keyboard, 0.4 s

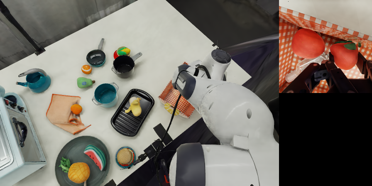R 281 811 332, 0 100 0, -31 0 -95, 42. Camera 858, 1 92 38, 100 -1 0

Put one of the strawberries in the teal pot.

> x42
